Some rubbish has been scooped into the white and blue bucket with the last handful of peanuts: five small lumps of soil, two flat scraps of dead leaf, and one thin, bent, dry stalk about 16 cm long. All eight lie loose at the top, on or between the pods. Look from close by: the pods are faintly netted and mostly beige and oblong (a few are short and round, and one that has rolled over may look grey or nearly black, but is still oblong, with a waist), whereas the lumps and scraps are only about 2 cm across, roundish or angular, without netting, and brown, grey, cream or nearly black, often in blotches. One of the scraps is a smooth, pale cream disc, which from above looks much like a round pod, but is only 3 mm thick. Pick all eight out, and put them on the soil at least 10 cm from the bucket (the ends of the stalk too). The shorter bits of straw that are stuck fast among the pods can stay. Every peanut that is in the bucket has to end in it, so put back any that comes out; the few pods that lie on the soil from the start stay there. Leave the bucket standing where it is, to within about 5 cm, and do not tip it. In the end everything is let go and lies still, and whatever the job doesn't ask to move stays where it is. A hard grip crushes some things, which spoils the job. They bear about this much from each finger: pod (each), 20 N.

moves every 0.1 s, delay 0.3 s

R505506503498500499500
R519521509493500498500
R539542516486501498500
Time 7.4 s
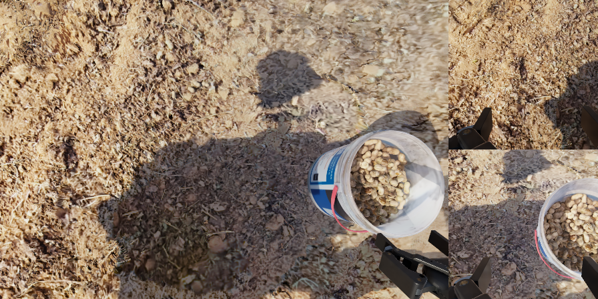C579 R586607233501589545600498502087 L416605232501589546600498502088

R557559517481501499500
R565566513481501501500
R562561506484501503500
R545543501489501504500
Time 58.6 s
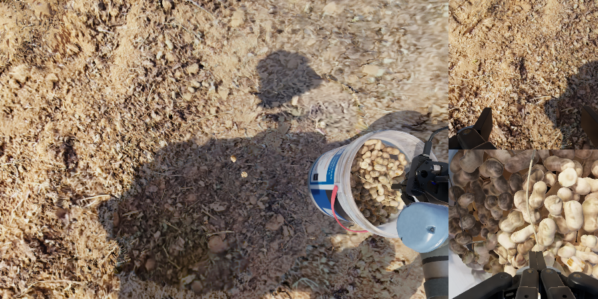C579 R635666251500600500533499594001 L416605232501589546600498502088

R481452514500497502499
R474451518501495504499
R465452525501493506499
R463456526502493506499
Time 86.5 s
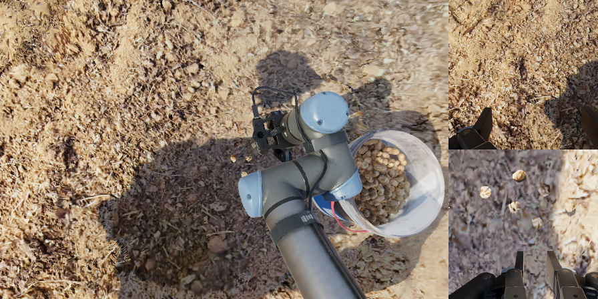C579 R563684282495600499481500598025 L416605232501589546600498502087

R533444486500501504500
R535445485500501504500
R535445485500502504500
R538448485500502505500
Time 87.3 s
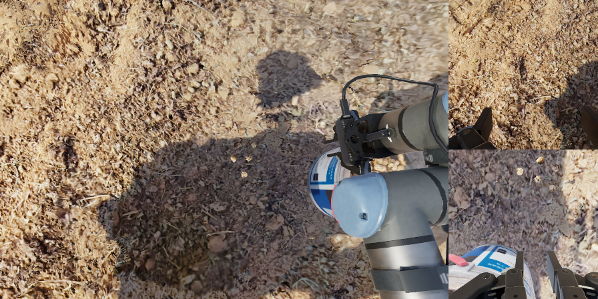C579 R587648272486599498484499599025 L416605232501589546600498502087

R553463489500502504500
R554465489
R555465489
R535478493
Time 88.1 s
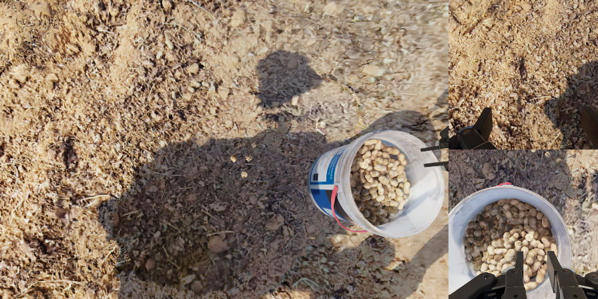C579 R618624266480598498487500599025 L416605232501589546600498502087

R500509502
R501532505
R501562507
R501585505
R500590499
R499580494
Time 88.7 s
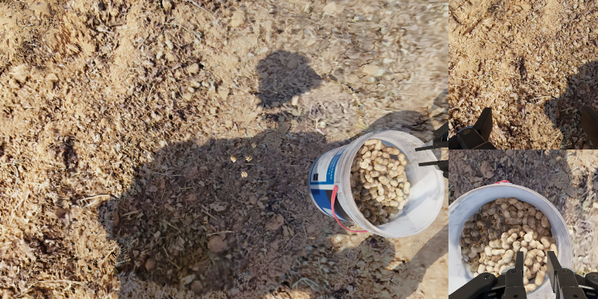C579 R619634267480598498487499599025 L416605232501589546600498502087

R498555493
R499526495
R500507498
hold
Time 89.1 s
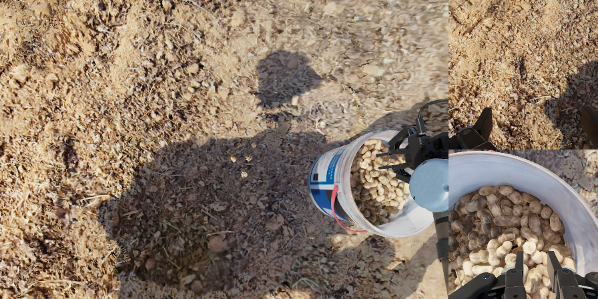C579 R619662266480598498487499599025 L416605232501589546600498502087

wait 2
R499504500
R498508499
R497512500
R496512499
R497512500
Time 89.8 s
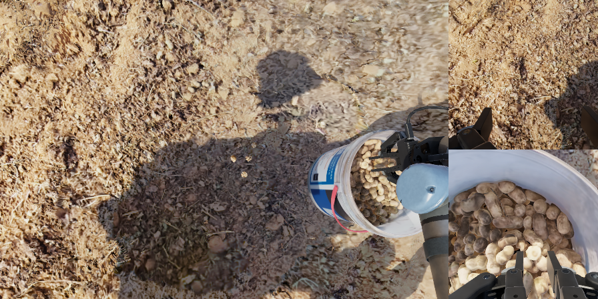C579 R618665265480598498487499599025 L416605232501589546600498502087

R497512500
R498511501
R497510500
R498507500
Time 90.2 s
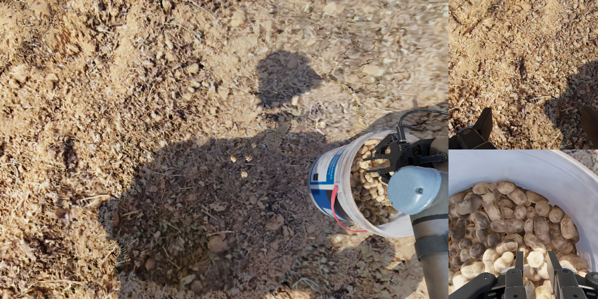C579 R617670265480598498487499599025 L416605232501589546600498502087

R498505500
R499504499
R499503499
R499503499500500500484
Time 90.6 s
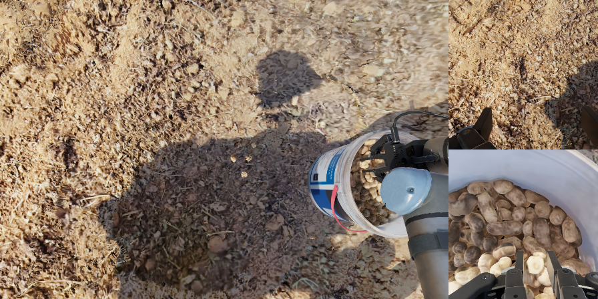C579 R617671266480598498487499599025 L416605232501589546600498502087

R499502499500500500484
R499502499500500500485
R500500500500500500491
R500500500500500500491
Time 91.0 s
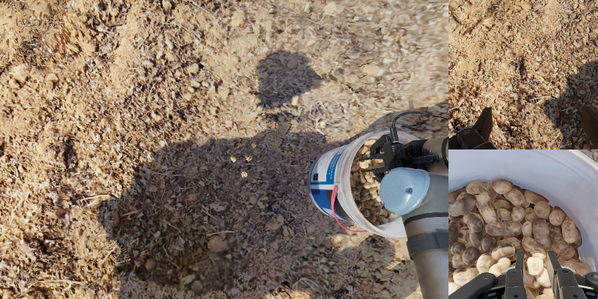C579 R617672265480598498487499599018 L416605232501589546600498502087

R500500500500500500491
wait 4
R500497500
R501494500
R503486500
R504481501
R505469501500500497490
R506462500500500494490
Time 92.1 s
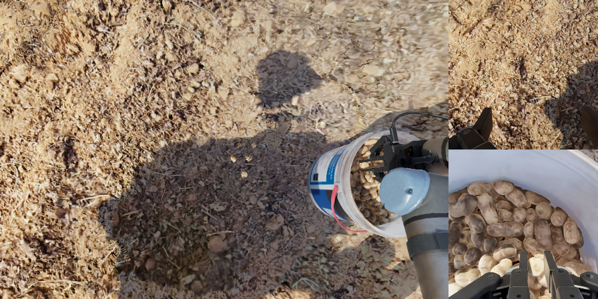C579 R617671265480598498486499599018 L416605232501589546600498502087

R490455500501500492490
R474455500501500492490
R459457507501500492490
R458461514501500492490
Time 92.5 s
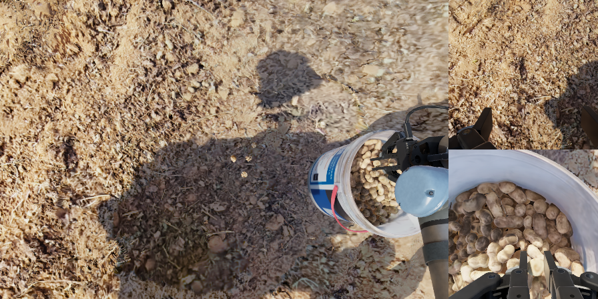C579 R618659265486599498487500599018 L416605232501589546600498502087

R457465522501500492490
R458466525501500492490
R458466527500500495490
R458468528
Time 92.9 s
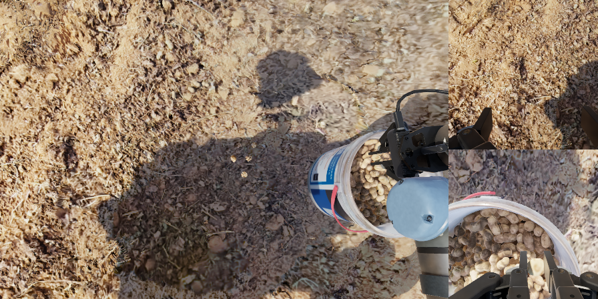C579 R603644269496600500486500599018 L416605232501589546600498502087

R473480518
R488492508
hold
hold
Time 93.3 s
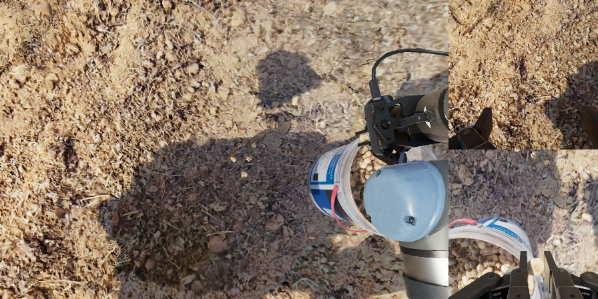C579 R589633279500600500486500599018 L416605232501589546600498502087

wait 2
R497508505
R488531519
R475564535
R461596546
R453617545
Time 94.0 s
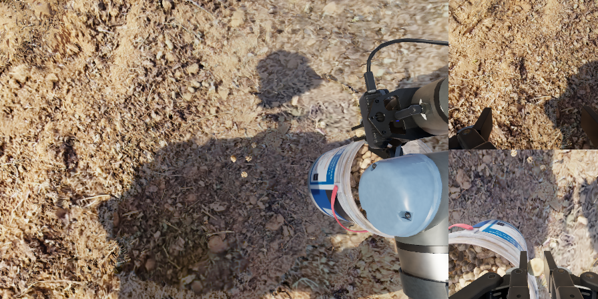C579 R588636281500600500486500599018 L416605232501589546600498502087

R449628537
R451627524
R456615512
R466592502
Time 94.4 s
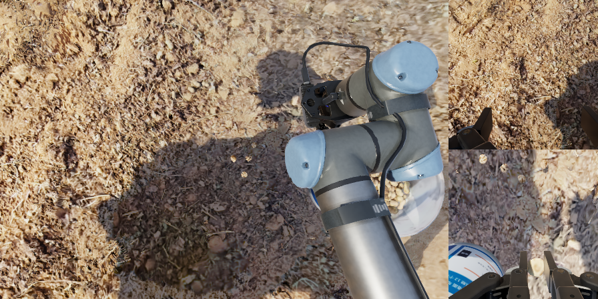C579 R572674296500600500486500599018 L416605232501589546600498502087

R478560498
R490528498
R497508499
R500501500
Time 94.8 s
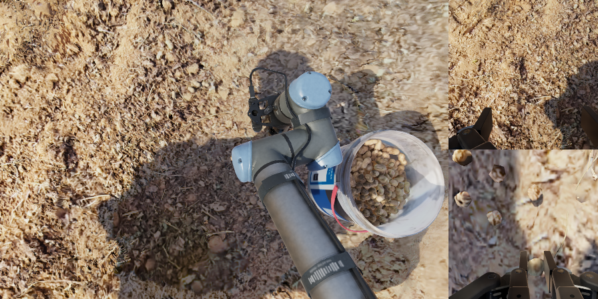C579 R559709299500600500486500599018 L416605232501589546600498502087

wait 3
R499506500
R499511500
R500512500
R500510499
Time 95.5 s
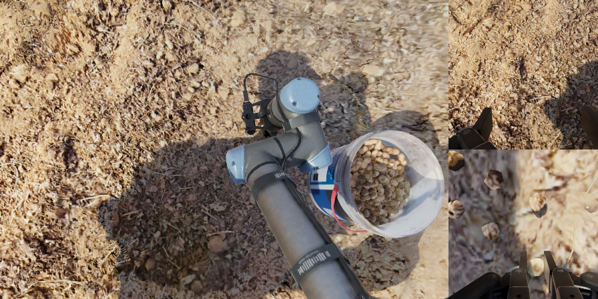C579 R559711298500600500486500599018 L416605232501589546600498502087

R500506499500500500514
R500504500500500500512
R500500500500500500512
hold
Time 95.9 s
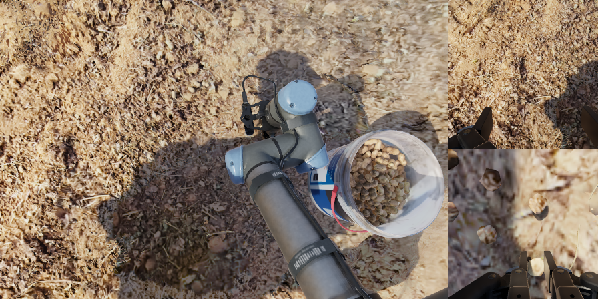C579 R558715298500600500486500599018 L416605232501589546600498502087

R500492500
R500486500
R500472501
R500464501
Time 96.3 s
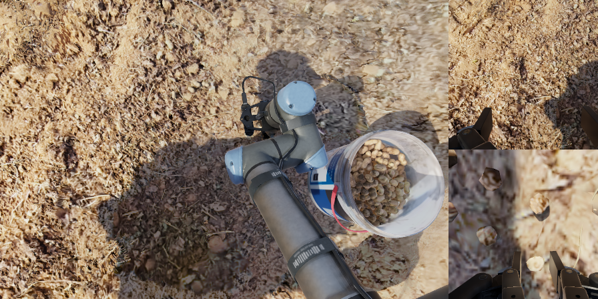C579 R559715298500600499486501599030 L416605232501589546600498502087

R500448501501500500540
R500440500501500500540
R500433500500500500540
R499434501500500500540
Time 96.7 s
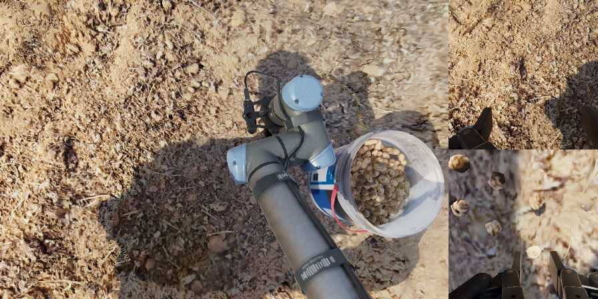C579 R559701298500600500486500599037 L416605232501589546600498502087

R499434501500500500533
R500434501501500500520
R500434500500500500508
R500434500
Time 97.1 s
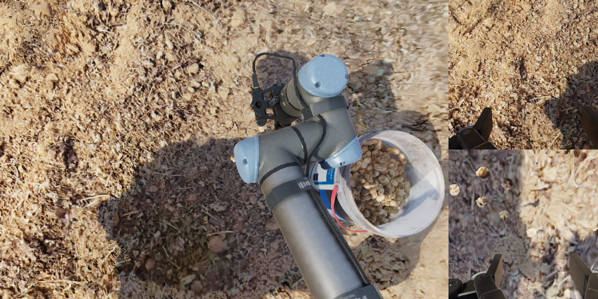C579 R559680298500600499486501599079 L416605232501589546600498502087

R500457500
R500480500
hold
hold
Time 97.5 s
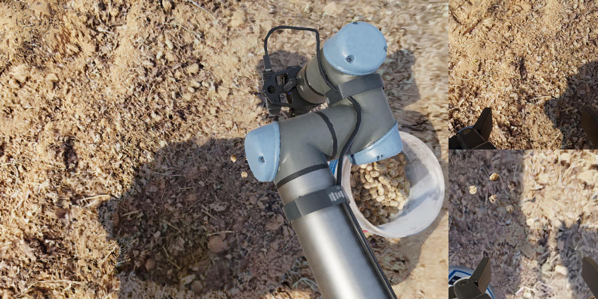C579 R558658299500600499486501599088 L416605232501589546600498502087

hold
hold
hold
hold
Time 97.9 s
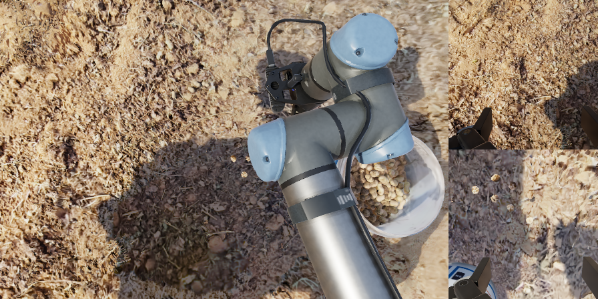C579 R559658298500600499486501599088 L416605232501589546600498502087

hold
hold
hold
hold
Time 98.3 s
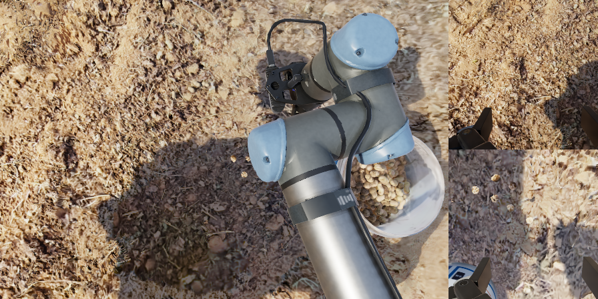C579 R559658298500600499486501599088 L416605232501589546600498502087

hold
hold
hold
hold
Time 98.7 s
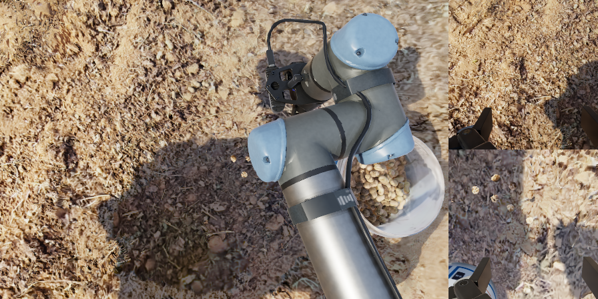C579 R559658298500600499486501599088 L416605232501589546600498502087

done
